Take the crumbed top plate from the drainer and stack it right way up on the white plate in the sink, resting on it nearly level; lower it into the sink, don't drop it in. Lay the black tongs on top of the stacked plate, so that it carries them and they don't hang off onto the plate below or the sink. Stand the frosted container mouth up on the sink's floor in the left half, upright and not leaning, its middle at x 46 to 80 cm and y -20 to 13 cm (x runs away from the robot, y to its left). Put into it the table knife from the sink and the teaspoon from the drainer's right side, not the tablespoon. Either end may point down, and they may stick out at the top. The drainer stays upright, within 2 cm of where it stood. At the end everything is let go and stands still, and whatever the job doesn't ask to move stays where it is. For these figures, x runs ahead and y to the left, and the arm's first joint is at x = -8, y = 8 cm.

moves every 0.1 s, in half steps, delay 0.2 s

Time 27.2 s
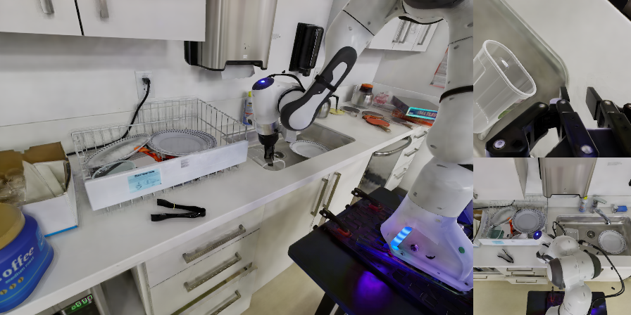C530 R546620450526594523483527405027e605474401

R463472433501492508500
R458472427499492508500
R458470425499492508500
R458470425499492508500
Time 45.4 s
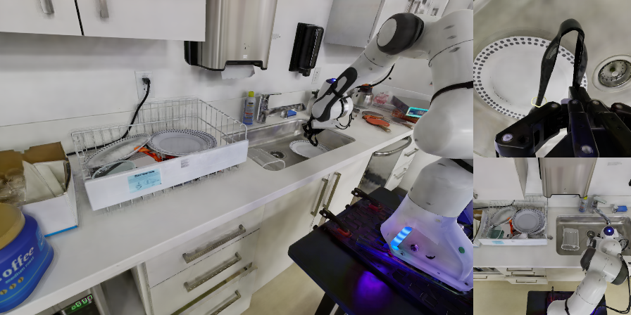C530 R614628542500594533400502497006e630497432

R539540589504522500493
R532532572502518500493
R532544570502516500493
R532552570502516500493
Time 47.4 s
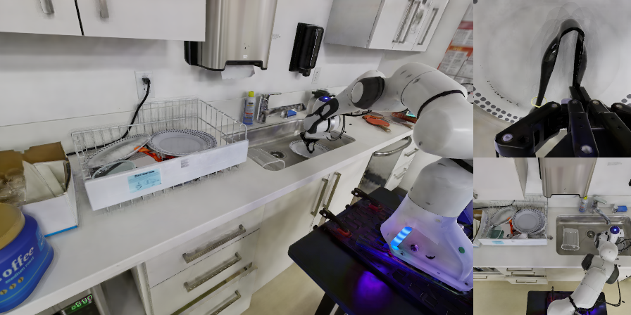C530 R625654570505593536401501512006e631541444

R512512505
R514506505498502500519
R514504503498502500519
R512502503498502500518
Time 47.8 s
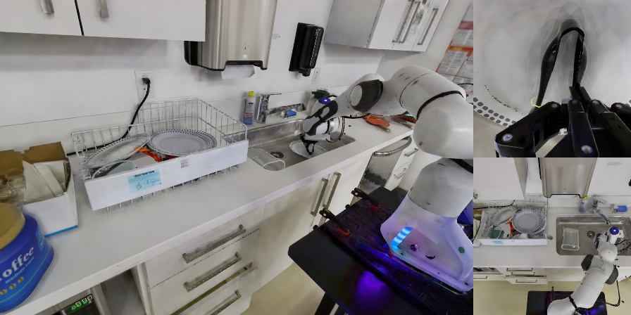C530 R625656571505593536401501512007e631543444

R508502501500502500509
R504502500
hold
hold
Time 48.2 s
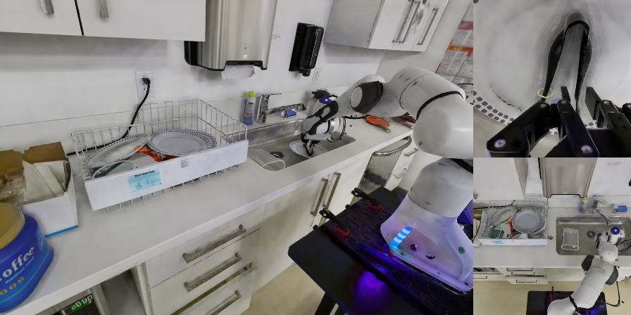C530 R627656571506593535401501513026e632544444

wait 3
R498470494
R495442488
R485418465497504508500
R475402438493510515500
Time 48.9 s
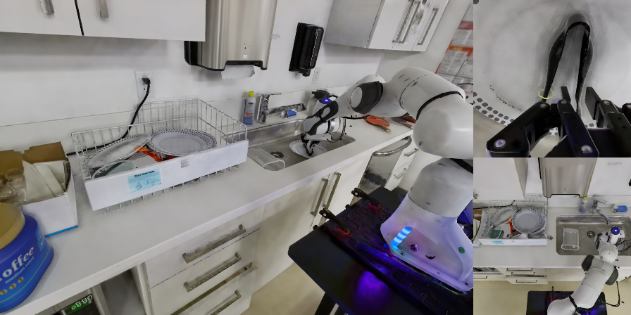C530 R627656571506593535401501513026e632543444

R464400403488516525500
R458402377484520531500
R453418367484522531521
R453432363484522529521
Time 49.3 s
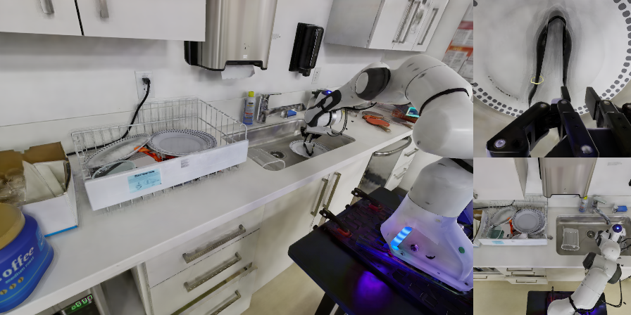C530 R623645568500594534402493517026e632531444

R456446373486520525518
R450458378488518523509
R448464382488518523500
R445466384488520523500
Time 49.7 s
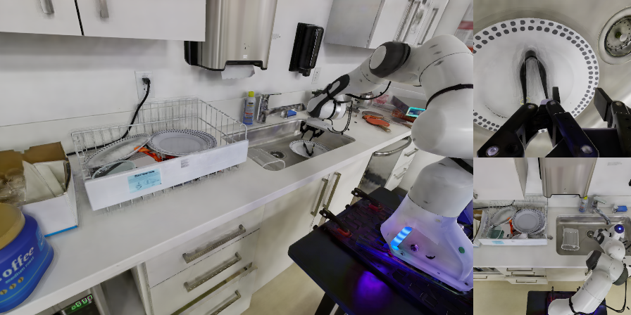C530 R615637556488595527406480527046e636514440

R458470403491516519500
R458472405491516517500
R456474405491518519500
R448476400492520521500
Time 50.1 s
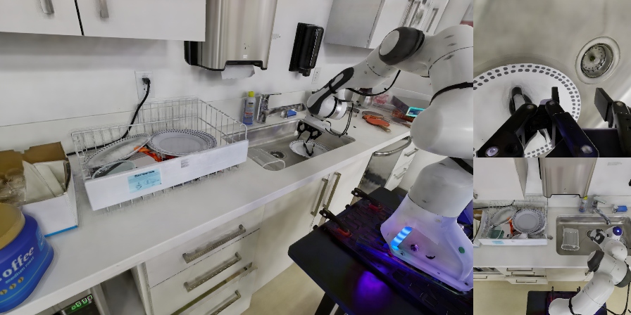C530 R605634544478595523411471535047e638506437

R461478415493516517500
R461478413493516515500
R459476411491518517500
R450476406491518519500
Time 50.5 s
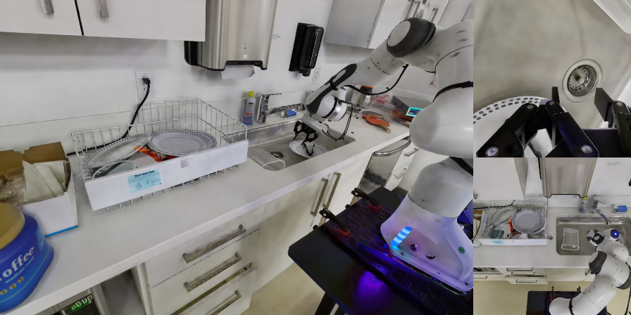C530 R597633535469593521417463543047e640502435

R466478422493514513500
R468480420493516513500
R463480417493518515500
R454478407491520517500
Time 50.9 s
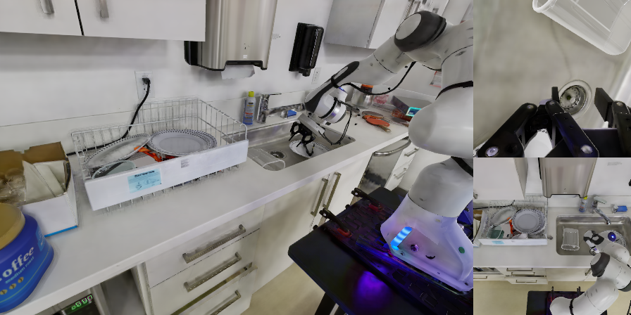C530 R588631526461590519425457549047e643499433

R470482422493514511500
R470482420493514511500
R465484418491516513500
R455484411491518517500
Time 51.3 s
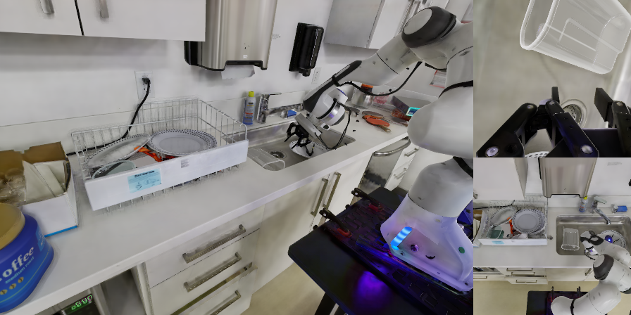C530 R580630518453587518433452556047e646498432

R466488422493516513500
R462498425493516513500
R460506429493516513500
R456512431491516515500
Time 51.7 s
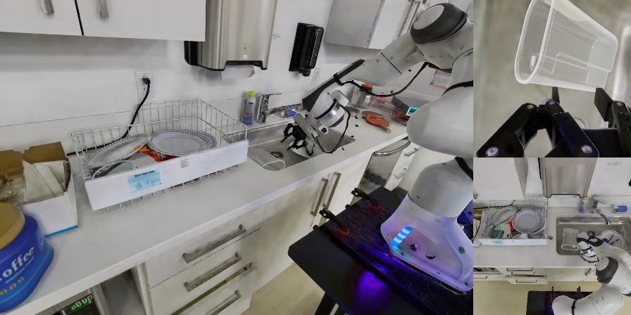C530 R572628509447583518441449562047e650497431

R467512444493514511500
R474514454495512508500
R479514464496510506500
R479514466496510506500
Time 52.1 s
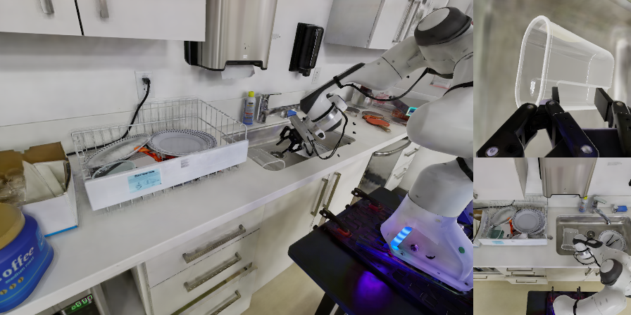C530 R565629501442580518448447567047e653500432

R481512467496508504500
R486512471498508504500
R490508473498508502500
R492508473498508502500
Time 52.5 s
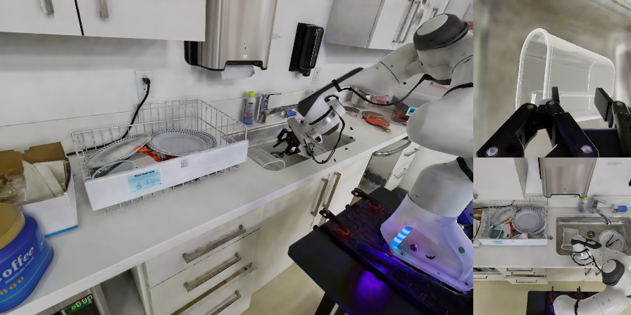C530 R561631499440578518452446569047e654504433

R492506473498506502500
R492506473498506502500
R498504476
R502502478
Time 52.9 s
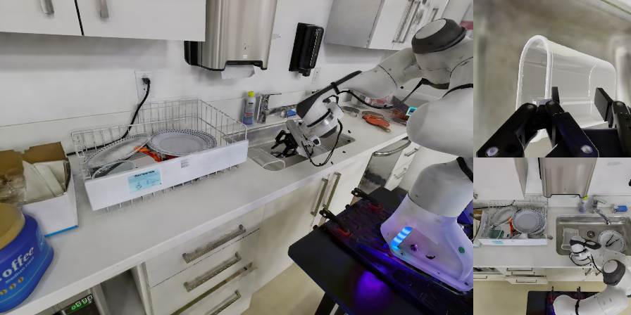C530 R559633497438576519454446570047e655507435

R504500480
R507498481
R507496481
R507496481
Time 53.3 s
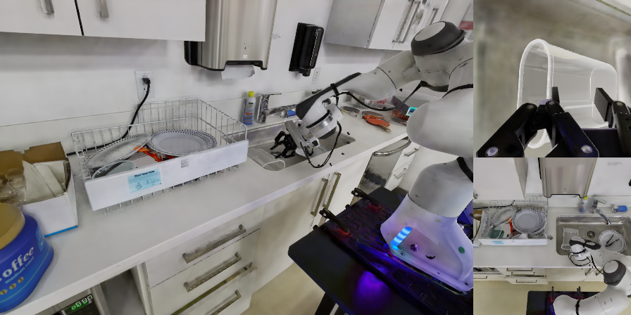C530 R558634497438576519456446571047e656509435

R507496483
R505498488
R506498494
R504496498
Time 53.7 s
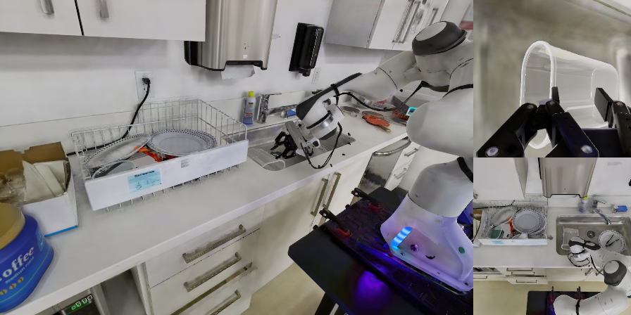C530 R558633495438576520456446571047e656509435

R502496500
R502496502
R502496502
hold
hold
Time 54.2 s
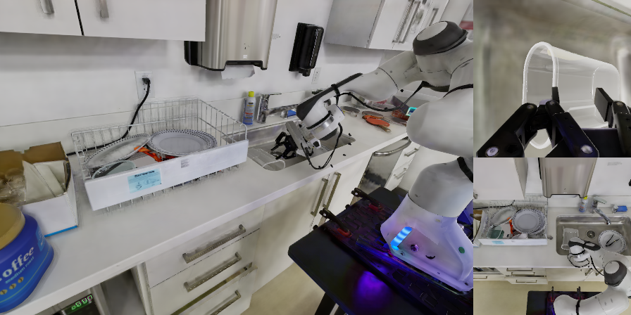C530 R558633494438576520457446572047e657509435

hold
hold
hold
hold
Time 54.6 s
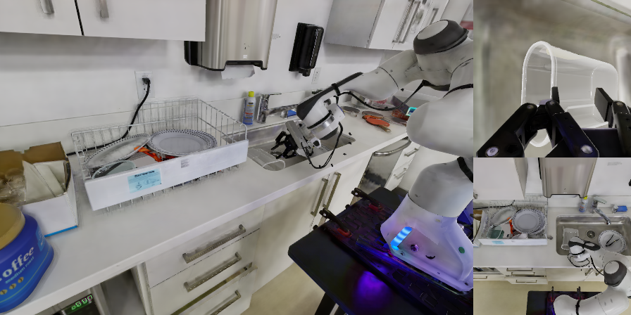C530 R558633495438576520456446571047e657508435

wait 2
R498522504
R495540510
R489554517498498500500
R482560524
R472562530
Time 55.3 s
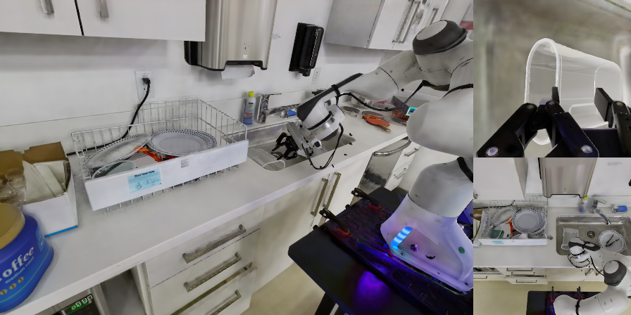C530 R560635494440577520455446571047e656509435

R469560535498500506500
R465546541501500508500
R463532545505500510500
R464520547509500511500
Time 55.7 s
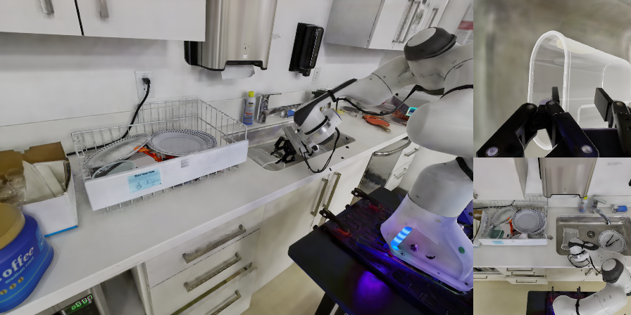C530 R559641496440578519454447571047e654513437

R465516545511500513500
R467512541511500511500
R471516536511500511500
R475518536513502511500
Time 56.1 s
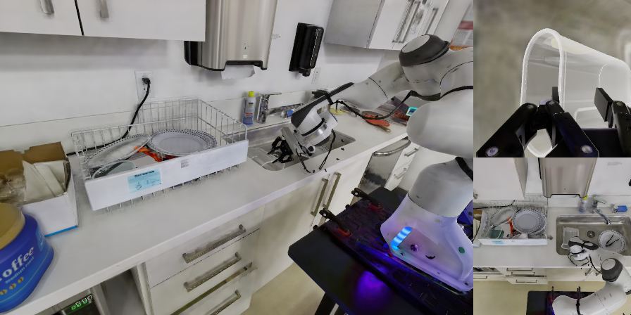C530 R556643501438576521455444570047e653518439

R480518532511502509500
R484522525509502509500
R488524523507504507500
R490526521507504507500
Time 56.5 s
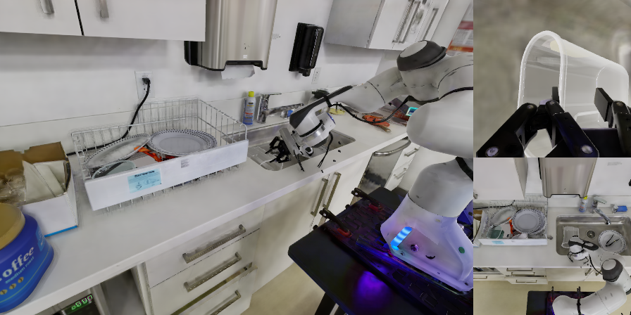C530 R553644503436574522456441568047e654522440

R491522519506504506500
R491518517506502506500
R491514517504502506500
R493510517504502506500
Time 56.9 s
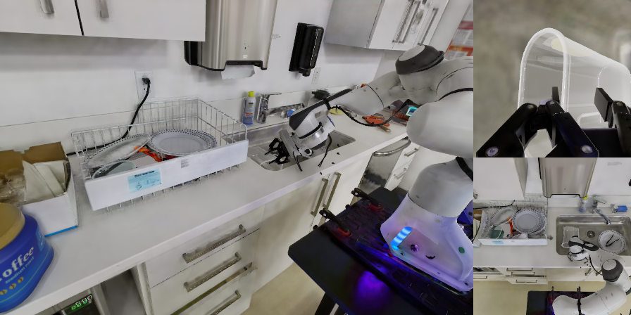C530 R553646503436573523456440567047e654525440

R493510517504502506460
R493510515504502506460
R493510513504502504460
R495510508502504504465
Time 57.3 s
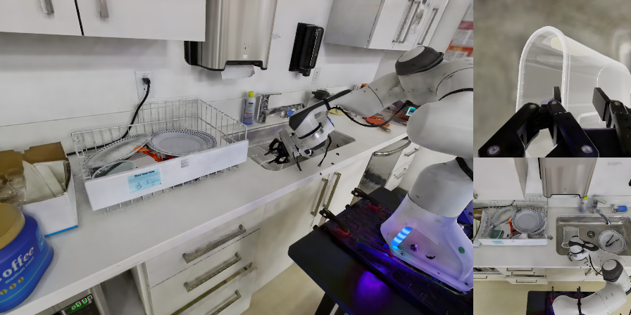C530 R553646504435572523457440567039e655526441

R498514500500502502468
R500516494498502500468
R501516492498502498469
R503514492
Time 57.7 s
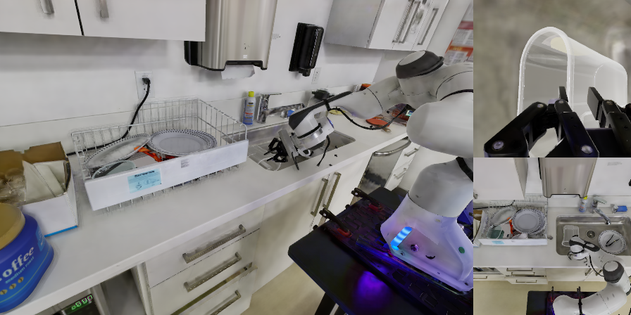C530 R552645507434570526459437566031e656529441

R503514492
R505514492
R505514492
R505514492
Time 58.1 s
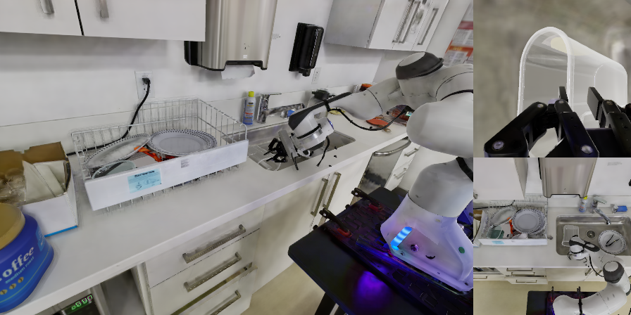C530 R551645507433570526459436566030e656530441

R505514492
R505514492
R496488504
R489462517
R482436530496500496490
R477418536492500495470
R475406538487498491473
R471398540485498489476
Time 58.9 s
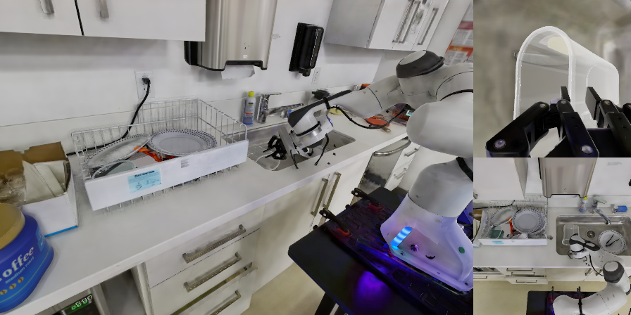C530 R550641510433569528460435565025e655528441

R485400535479498484479
R500404528474498480482
R532410522466498475486
R558412517461498469488
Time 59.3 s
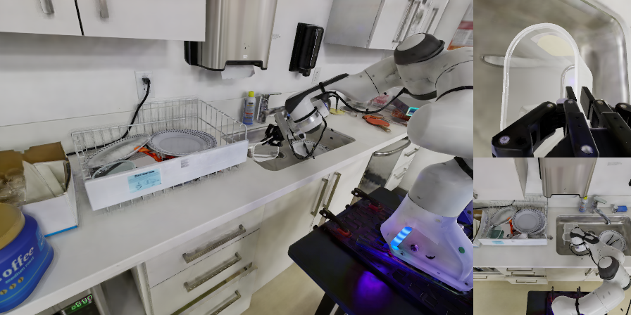C530 R545628518433571524458438567013e647515439

R583420511457498467490
R597428504453498466493
R578444500464500471500
R577454504466500473500
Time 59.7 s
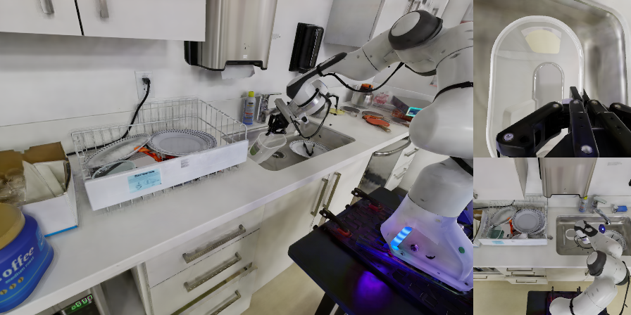C530 R553618522443582507449458575004e635500434

R575464504464500471500
R579480506460498471496
R575488512462498473496
R557494515468500476496
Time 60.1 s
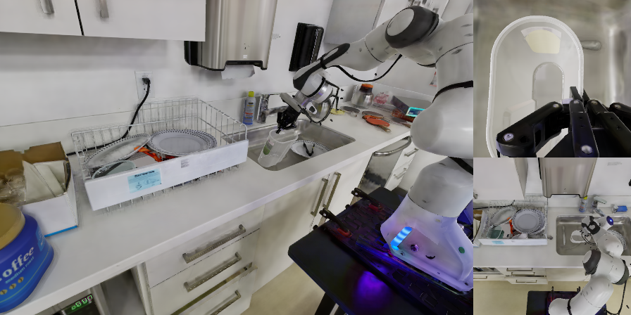C530 R564616523453588493444476579004e632498432

R543502517474500480496
R529504514479502484496
R521500512481502485496
R515494511485502487496
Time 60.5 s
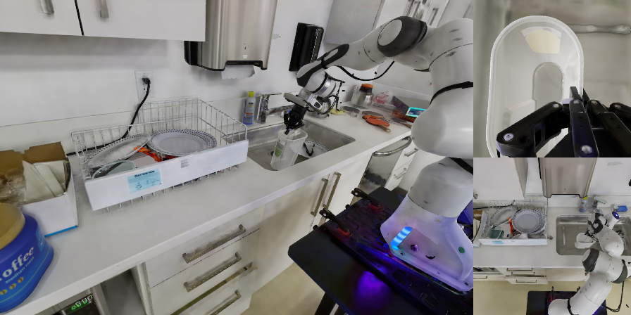C530 R575618524463590479440494580004e631503435

R513488509487502489496
R511484509489502491496
R511482507489502491496
R510480505489500491496
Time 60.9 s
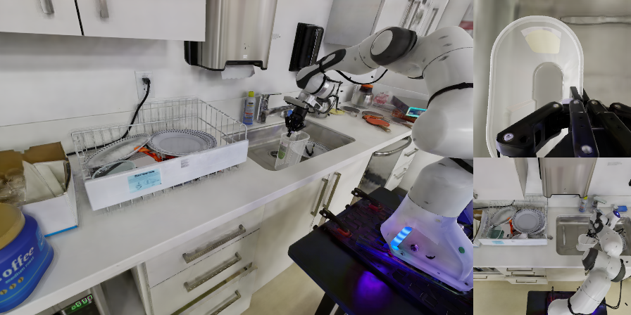C530 R579621525466590474440501580004e630509438

R510480505489500491496
R504478504491502493496
R500476504493502493496
R496472502496502494496
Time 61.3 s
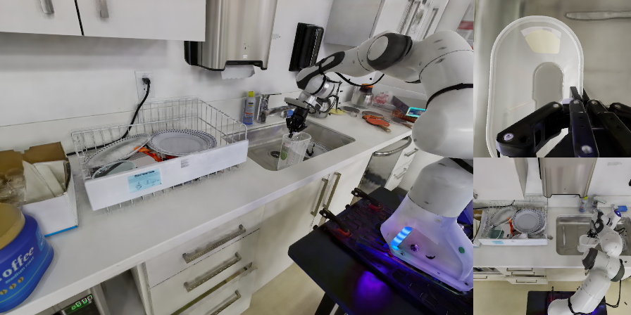C530 R582623525469590470439505579004e630512439

R494470500496502494496
R494468498496502494496
R496468498496502494496
R496472498496502494496
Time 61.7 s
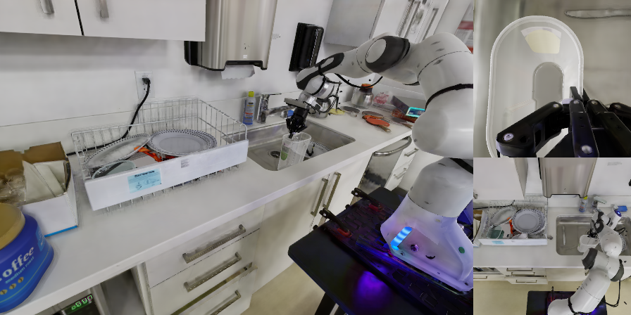C530 R582623526469590469440506579004e629514440

R498480498
R502488498
R504494498
R506498496
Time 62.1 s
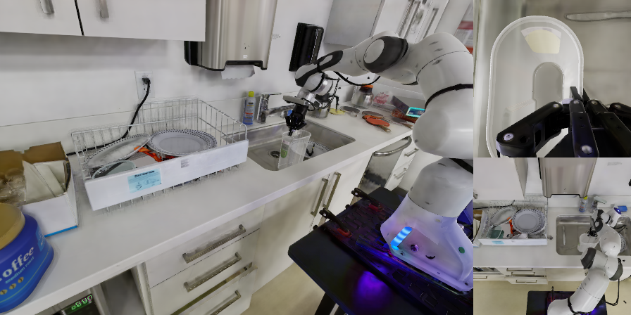C530 R581620526471590468441509580004e628514440

R504498496
R502498496
R500498496
R500498496
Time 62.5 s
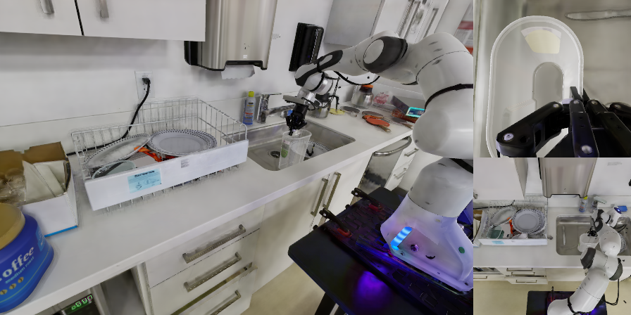C530 R581620526471590468441510580004e628514440

R500498496
R500498496
R500500496
R500500496
R500500496
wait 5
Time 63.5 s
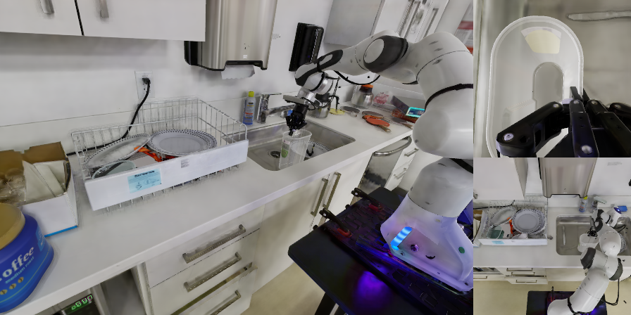C530 R581619526471590467441510580004e628513439

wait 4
R500508502504500504496
R500514504506500504496
R502520506506500504496
R503520508506498506496
R501520508508498505496
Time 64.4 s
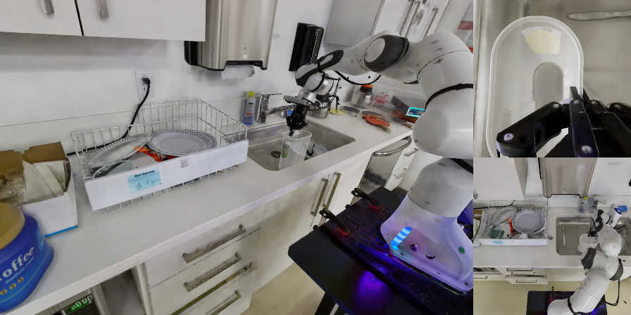C530 R582620526471590468441509580004e628513439

R499522510508500505496
R499518510506500506496
R497512508504500504496
R495506508
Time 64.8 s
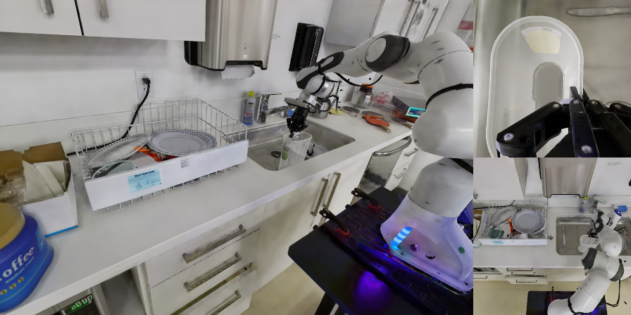C530 R583623526470591470440507580004e629513439

R493504509
R493504509
R493504509504500504522
R495504508504500504522
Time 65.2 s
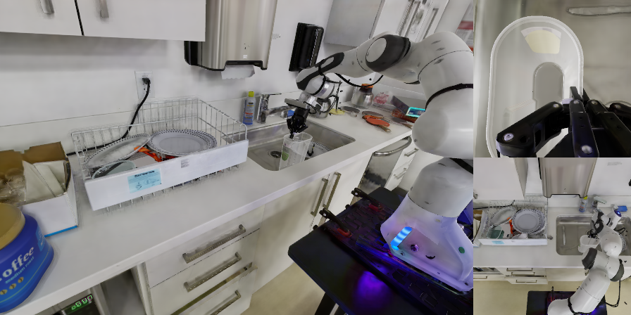C530 R583624526470591470440506580004e629513439

R496504504502502504520
R498504502500502502511
hold
R500500500
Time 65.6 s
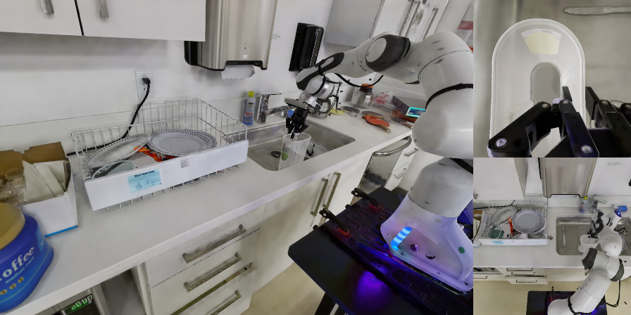C530 R582624527469591472440504580024e629513439

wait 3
R500474500
R500448500
R485430487498502502500
R470418470496502504500
R450430448493504507529
